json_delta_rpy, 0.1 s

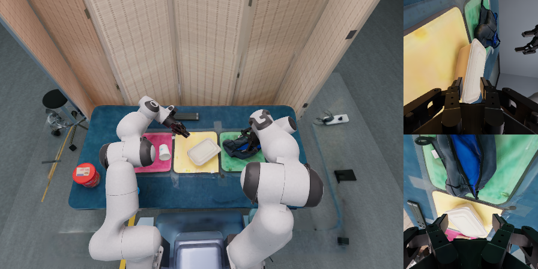R 510 -266 169, 15 53 -84, -96 -14 -26, 70. L 615 56 102, -44 -77 -46, -23 -40 89, 30. Camera -93 -24 1251, 53 -1 -85, -1 -100 1

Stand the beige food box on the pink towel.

{"left": {"position": {"x": -2.0, "y": -3.4, "z": -3.0}}}
